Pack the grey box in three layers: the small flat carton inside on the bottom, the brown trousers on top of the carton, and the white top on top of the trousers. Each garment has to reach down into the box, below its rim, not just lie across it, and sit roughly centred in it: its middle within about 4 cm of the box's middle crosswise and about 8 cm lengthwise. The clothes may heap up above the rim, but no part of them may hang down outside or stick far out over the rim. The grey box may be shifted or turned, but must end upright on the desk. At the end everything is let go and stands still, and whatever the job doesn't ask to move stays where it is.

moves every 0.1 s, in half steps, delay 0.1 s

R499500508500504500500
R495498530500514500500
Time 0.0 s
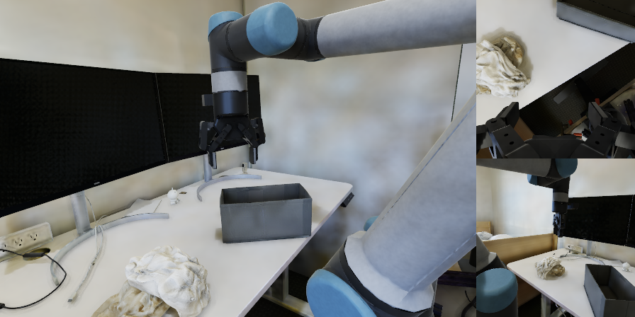C513 R499540390500600496594501534085

R493494564500530500500
R491492606500550498500
R492492650500570498500
R497494693502590498500
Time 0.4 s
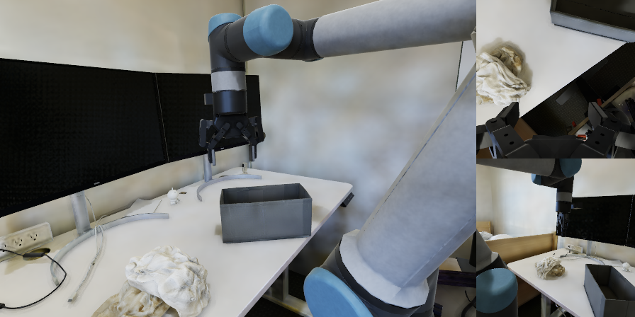C513 R498539397500600497597501524085

R511498731502606498500
R529506765502620498500
R531508713502596498500
R550516729502602498500
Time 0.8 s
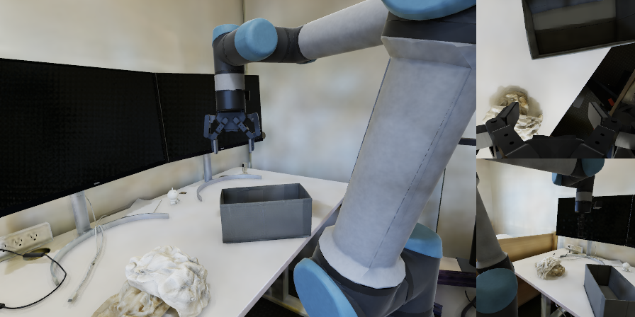C513 R498538422499600498599500483085

R572524741500608498500
R564522692500586498500
R587530713500596498500
R610538723500602498500
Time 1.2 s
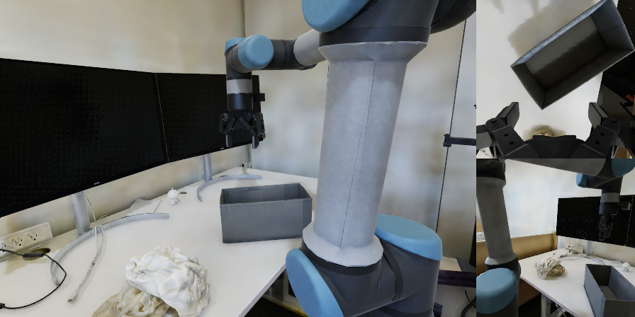C513 R504540449499600499583500445085

R593534679500582498500
R614542689500588498500
R628548687502590498500
R645554687502592498500
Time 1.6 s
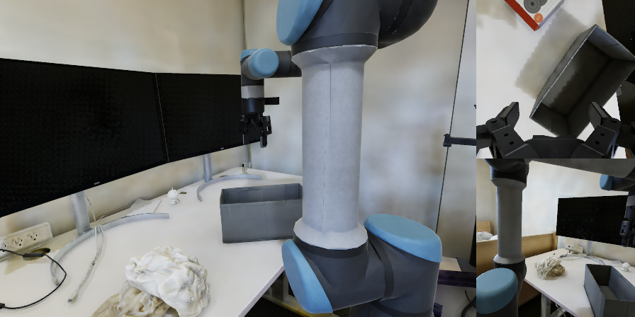C513 R516544472499600499557500418085

R648556675502588498500
R635550647500576498500
R605540608500558500500
R571528570500538500500
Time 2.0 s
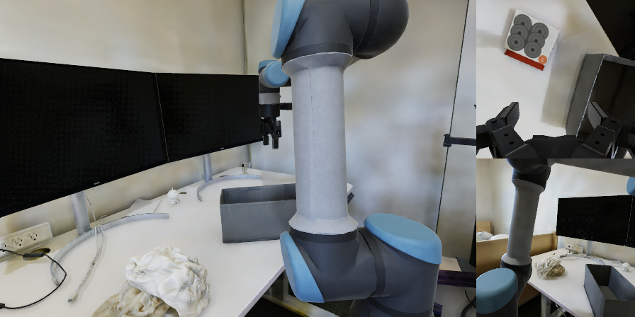C513 R532550493500600500525500403085

R542518539500522500500
R522512520500512500500
R511508509
R506504505
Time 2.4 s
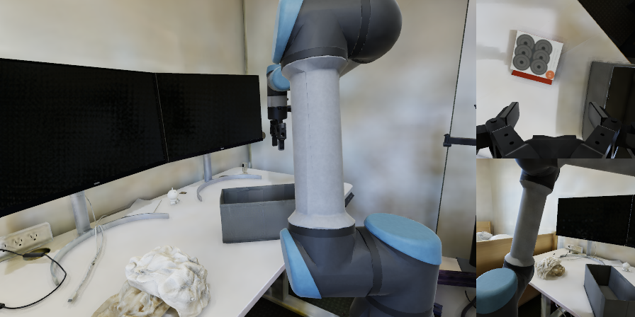C513 R539552499500600500513500401085

R504504502
hold
hold
hold
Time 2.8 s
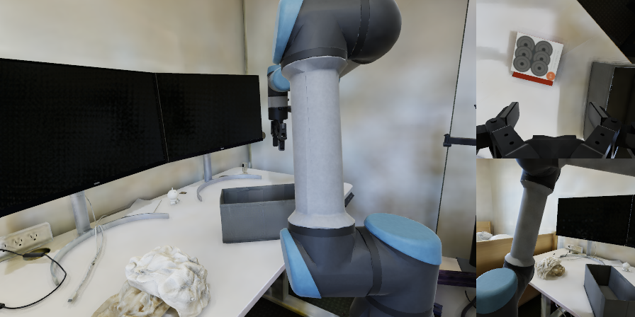C513 R539553500500600500512500401085

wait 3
R497510506498502496500
R490542521494508485500
R477588542489516471500
R461636562487524452500
R443678578491530439500
R429706583496532427500
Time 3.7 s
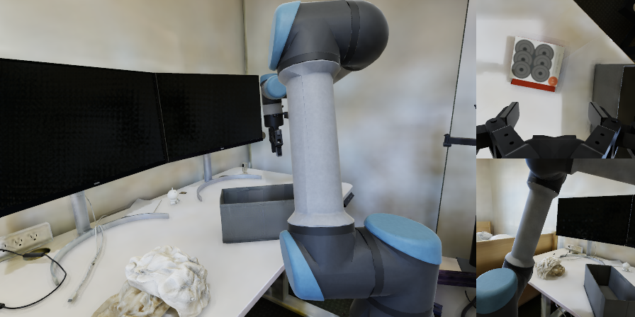C513 R538562504510599496505495400085

R419712580504530426500
R418696568510524431500
R430656549510518445500
R448606531510510463500
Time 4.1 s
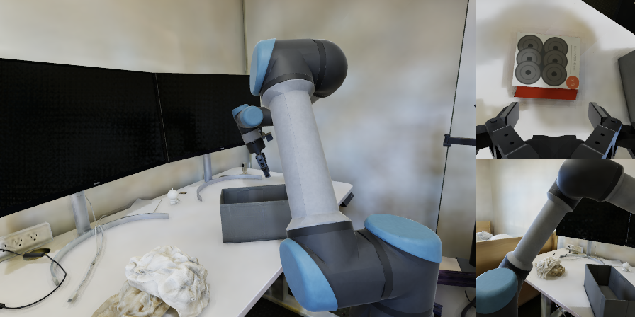C513 R529586514538592492491495401085

R468562517507506477500
R481532508503502488500
R490516503503502494500
R494506501
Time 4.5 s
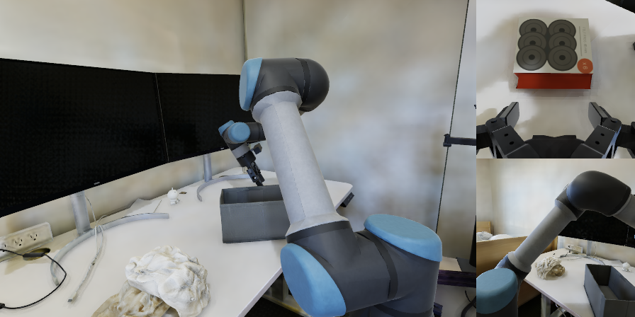C513 R525596517549587493487500401085

R496504500
hold
hold
hold
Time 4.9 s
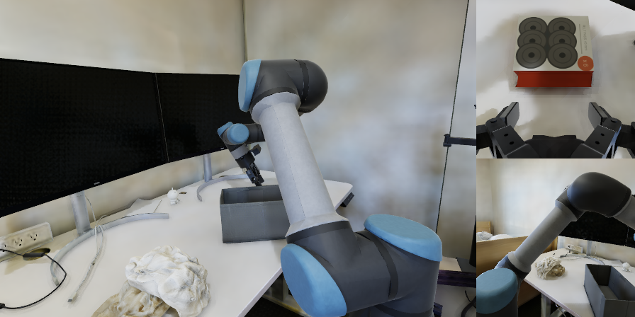C513 R524597517550587494487500401085

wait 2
R504510500499498506500
R508522499501498512500
R512532497500500516500
R512530497500500516500
R514532498502500516500
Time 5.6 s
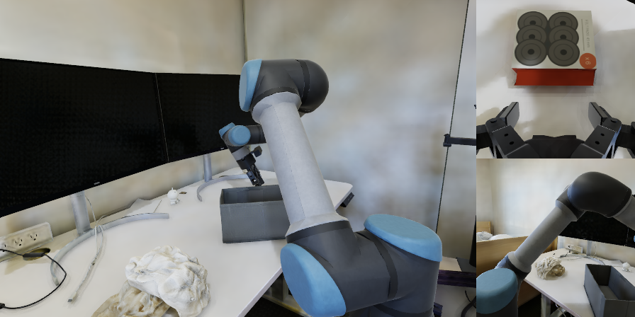C513 R524599517547588494487500401085

R516532498502500518500
R518536498504500521500
R516528498502500518500
R517530496502500518500
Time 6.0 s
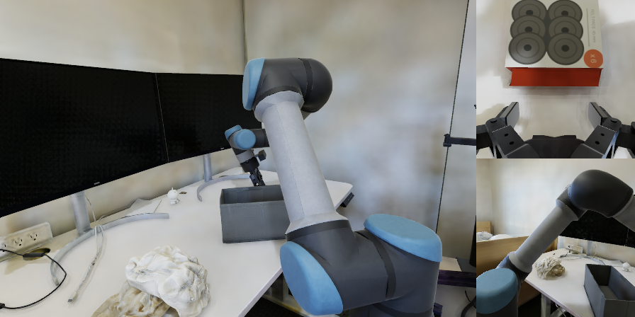C513 R526604517540591495487500401085

R517532496502500516500
R519532496502500516500
R527524495503500512500
R535516494501500508500
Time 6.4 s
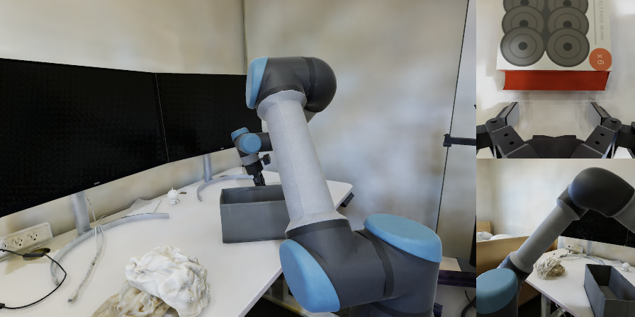C513 R527608517534594495488500401085

R543508493
R547502493
R541498494
R541496496502508502500
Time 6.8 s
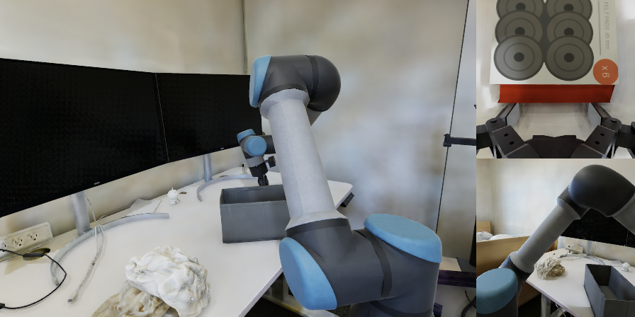C513 R532610516531595496488500401085

R542496499502514502500
R546496501502520500500
R548496503500524500500
R546494503500522500500
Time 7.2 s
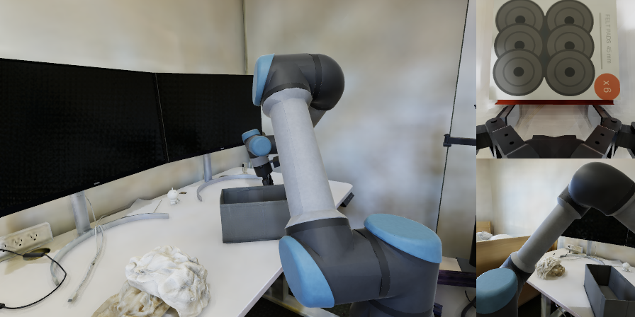C513 R536611516531595495484500401085

R546494501500524500500
R546496501500524500500
R548496499500524500500
R550496499500524502500
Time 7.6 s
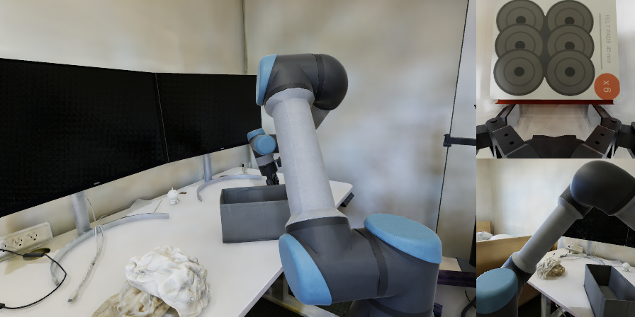C513 R542610516530595492474500403085

R550496499500524502500
R551496497500524502500
R551494495500524500500
R551494493500524500500
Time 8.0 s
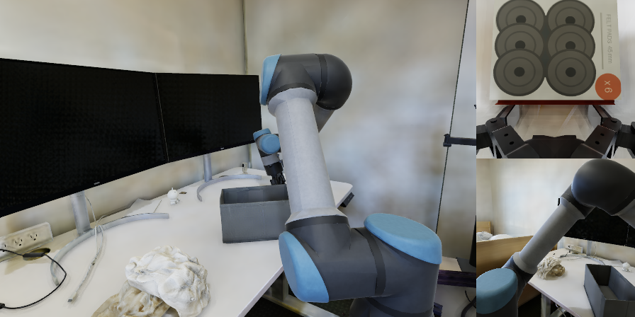C513 R548611516529595489465500406085

R551492493500526500500
R551492492502526500500
R541494492502520500500
R541494490500520500500
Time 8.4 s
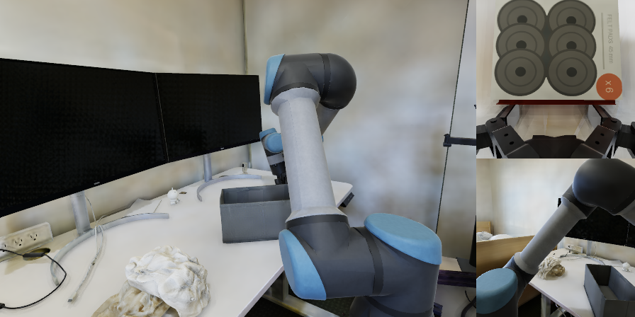C513 R553611515528595486455500410085

R542494486500520500500
R544494485500522500500
R548494483500524500500
R548494483500524502500
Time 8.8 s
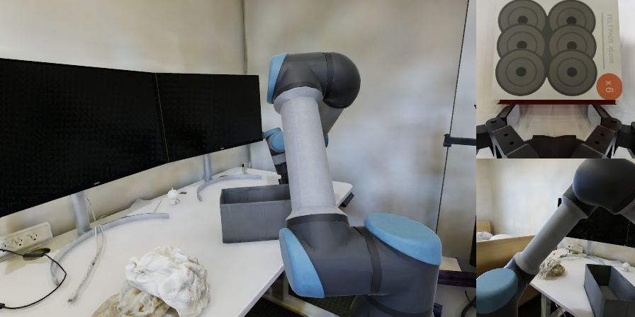C513 R558611515527595484449500414085

R540496484500520502500
R540496482500518502500
R539496478500516500500
R541496476500516500500
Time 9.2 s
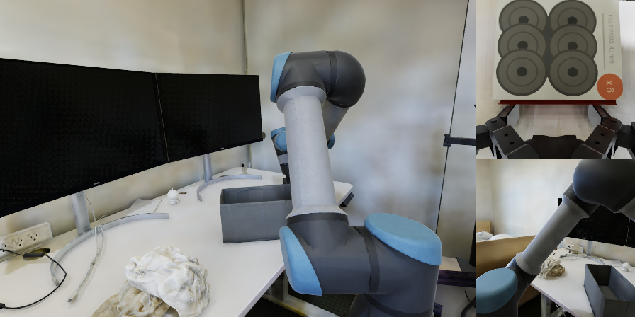C513 R563610513525595482442500419085

R543496473500518500500
R543494473500518500500
R545494473500518500500
R545494473500518500500
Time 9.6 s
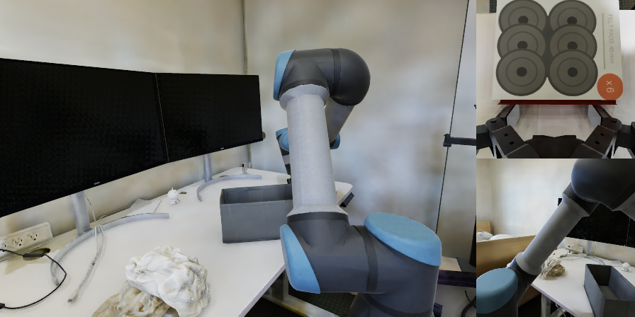C513 R568611510524595480436500423085

R535494478500514500500
R533496475500510500500
R533496471
R534496467
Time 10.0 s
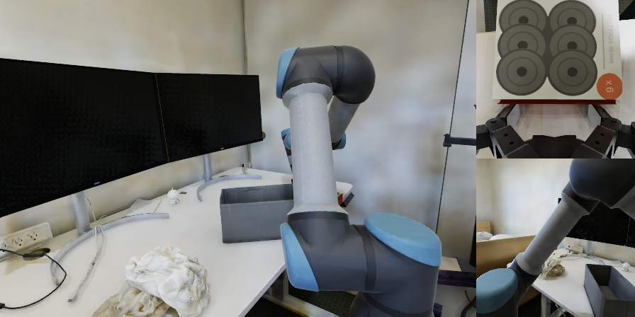C513 R572610507523595478431500427085

R536496466
R529496473
R520484482504500504500
R509472491505500507500
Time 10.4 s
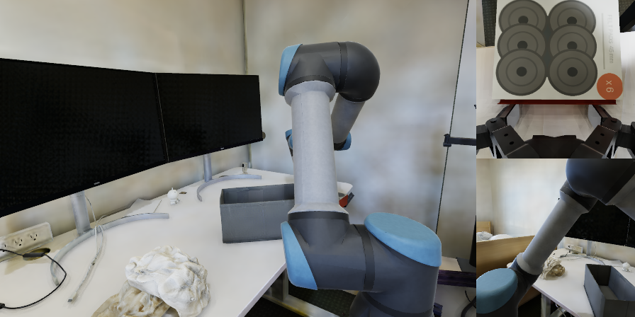C513 R576611504523595478431500428085

R502460498507500509500
R498454502509500509500
R496450504511500509500
R494448503511500509500
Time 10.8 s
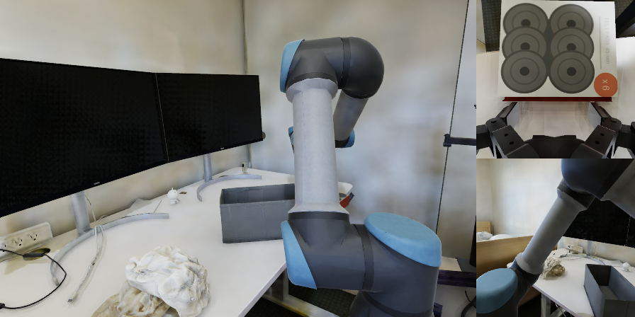C513 R577608504520596480431500428085

R493448505511500511500
R496458504507500509500
R502458502507500509500
R508458501507500509500
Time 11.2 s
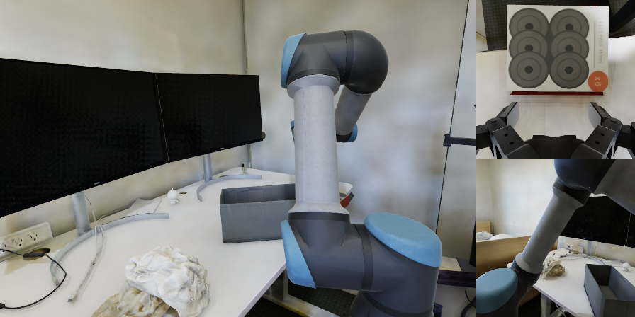C513 R576602505516597485431500428085

R512456503509500509500
R516456502509500509500
R516454502511500511500
R518452502511500511500
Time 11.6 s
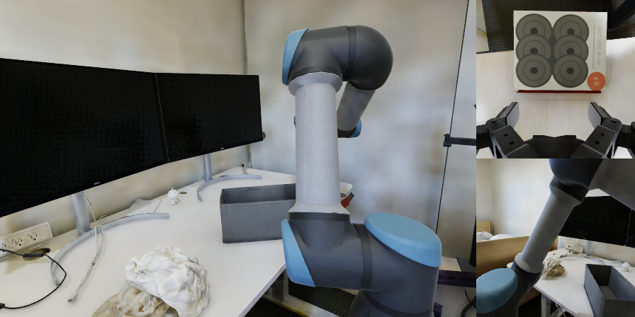C513 R577597505513598488431500428085

R518452502511500511500
R518454502511500511500
R514464502507500509500
R510474499505500507500
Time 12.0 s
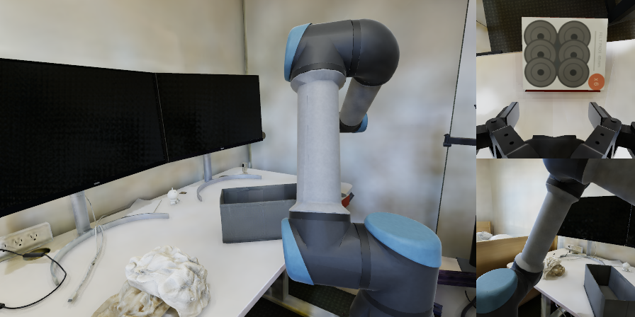C513 R579592506508599492431500428085

R506484499
R504490498
R502494498
R502494496
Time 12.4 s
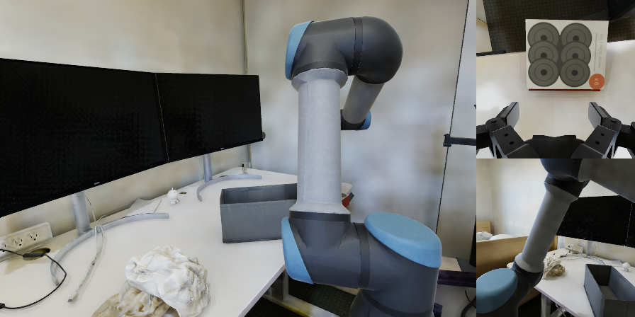C513 R580590506506600494431500428085

R500496496
R500498496
hold
hold
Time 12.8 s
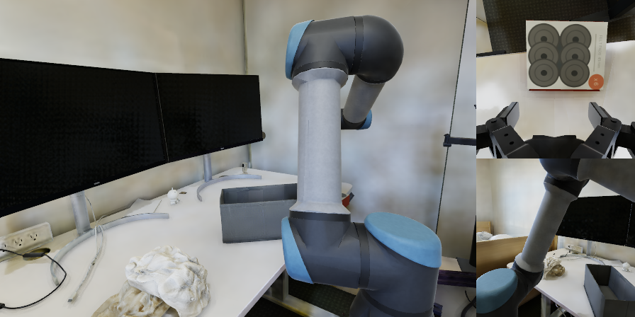C513 R580589506506600494431500428085

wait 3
R502502500498500500500
R510510499492500503500
R524520499483500510500
R539530496474498517500
R553538492463498528500
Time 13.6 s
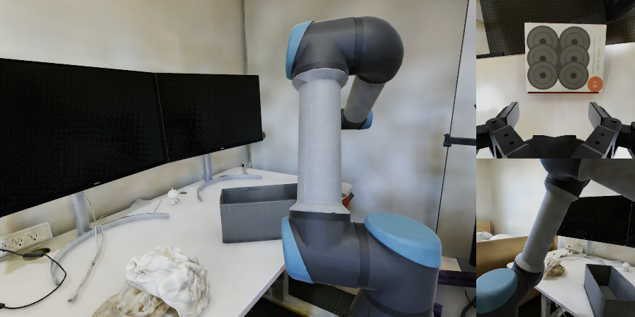C513 R580590505505600492431498428085

R566544485456498535500
R575544480451500545500
R579542472448502551500
R582534469450504557500
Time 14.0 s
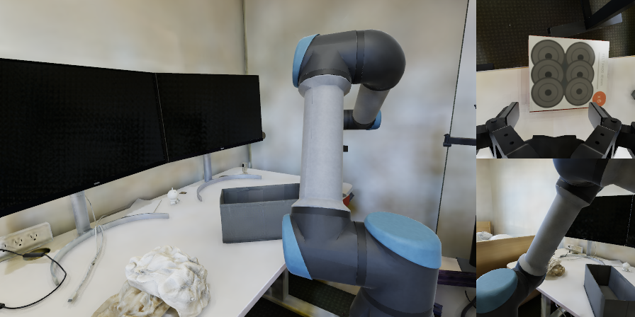C513 R587594504494597476433478429085

R580526466451506559500
R576518466455510560500
R570510467459510558500
R562504470466512553500
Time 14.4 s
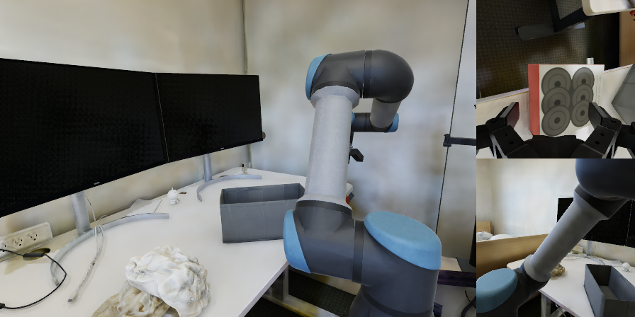C513 R597598499469584455442446439085

R551500475473510545500
R538500482480508534500
R525500491488506521500
R517502496493504511500
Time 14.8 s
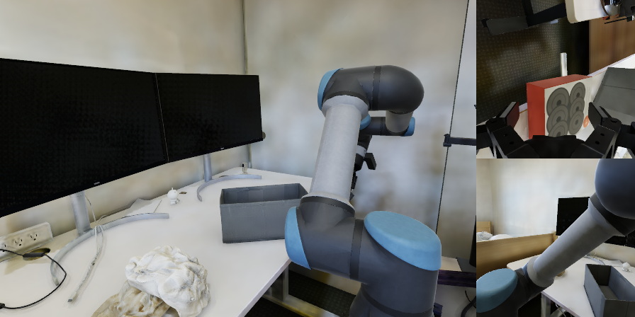C513 R603598496453571448451430449085

R510502499497502506500
R506504501
R504504502
R502504502
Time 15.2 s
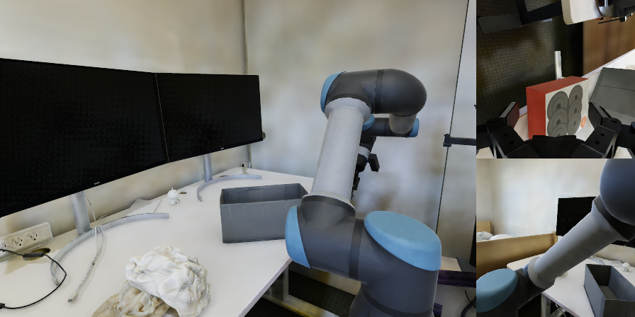C513 R605598495449567446454426451085

hold
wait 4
R494508495496500504500
R489518491491500509500
R485522488487500511500
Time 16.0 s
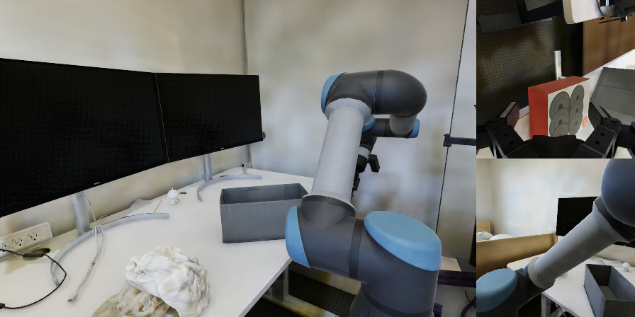C513 R605599495448567446454425452085

R484528484484500514500
R482532482482500516500
R482530484484500514500
R478528480487500513500
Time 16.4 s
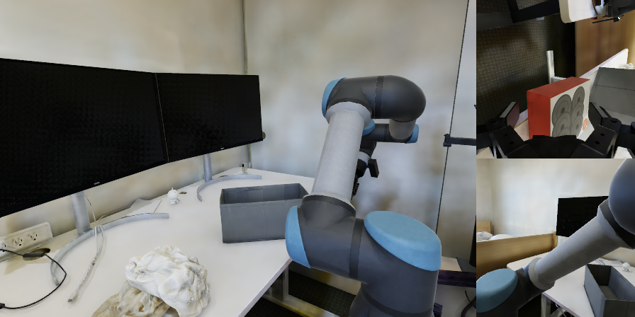C513 R604602494445561442458420456085

R475526475489500511500
R473524473489500511500
R469524468491500509500
R467524466491500509500
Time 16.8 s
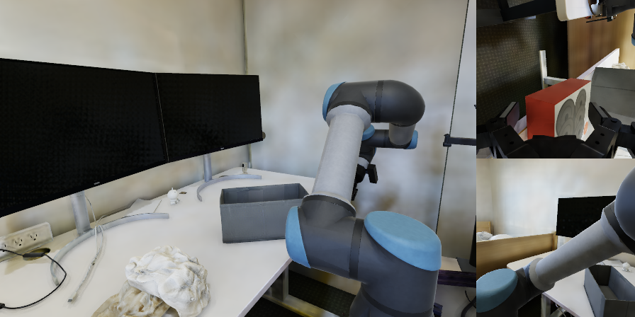C513 R601605491442555440462417460085

R469522468491500509500
R477516475493500507500
R482510484496500504500
R487502489
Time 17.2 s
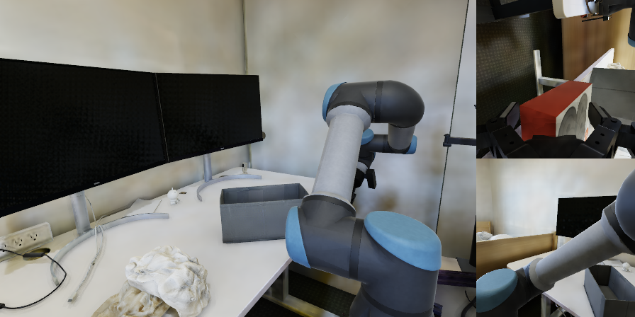C513 R598607488441552438464414463085

R491498493
R493484493
R493470493
R493458493
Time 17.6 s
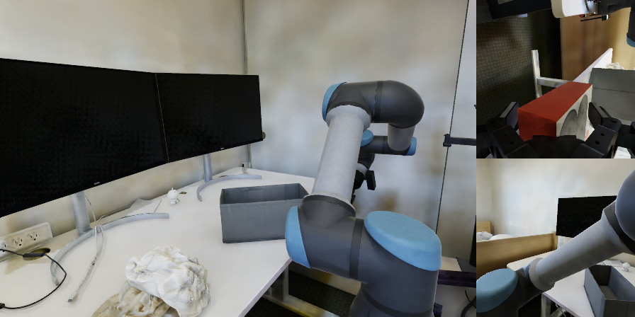C513 R597608487440550438465414464085

R491452493
R491456493
R491454493
R491452493
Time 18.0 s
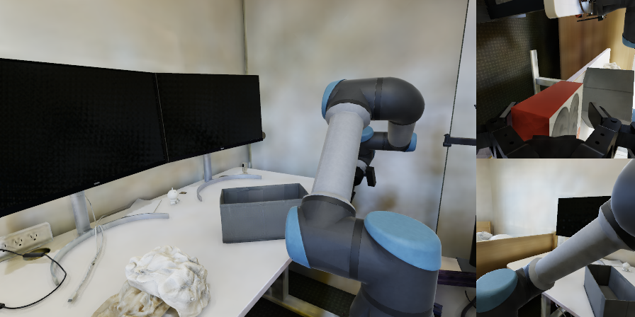C513 R597604487440550438465414464085

R491448493
R491446491
R491452493
R494460495500498500460
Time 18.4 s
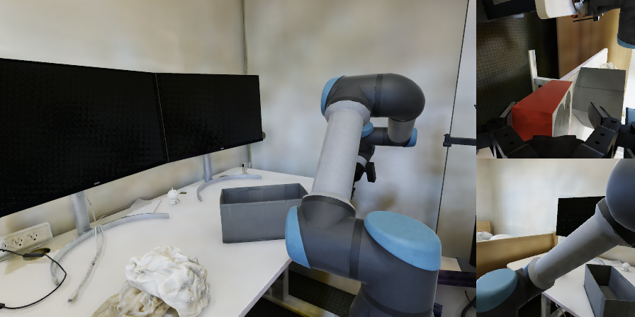C513 R596599486440550438465414464085

R498466500500498500460
R498474500500498500460
R500478502
R500482500500500500460
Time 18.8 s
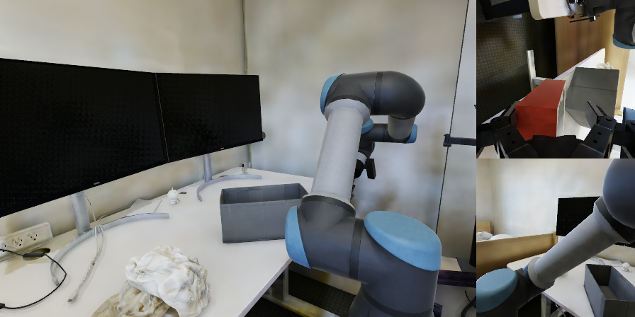C513 R596595486440550437465413464078

R500484500500500500460
R498486500500500500460
R498486500500500500460
R500488500500500500460
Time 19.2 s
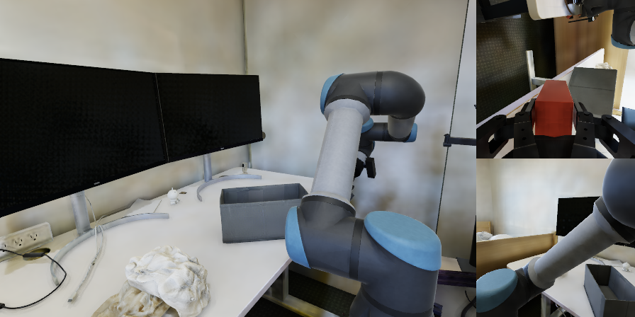C513 R596594486440549437466413464039

R500488500502500500464
R500490500502500498466
R500490500502500498466
R500492500500500498466
